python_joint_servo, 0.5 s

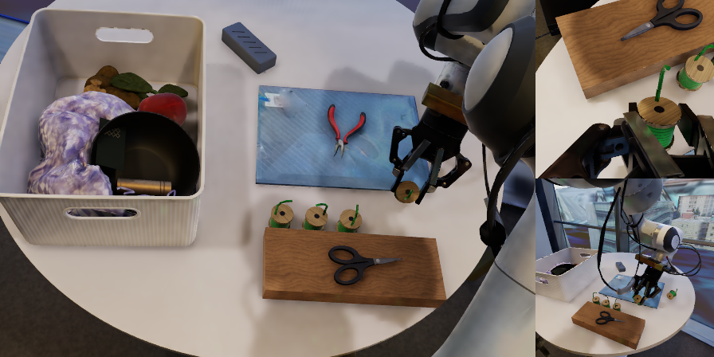R joints -24 44 7 -89 1 95 4, 497 -132 76, -57 29 -77, 38 92 6, 38. Camera -26 190 847, 56 -9 -83, 3 -99 13
arm.servo_j([-0.412, 0.767, 0.126, -1.556, 0.015, 1.651, 0.078])
arm.gripper.move(0.038)

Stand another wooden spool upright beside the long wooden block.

arm.servo_j([-0.268, 1.165, 0.115, -0.984, -0.106, 1.091, 0.028])
arm.gripper.move(0.000)
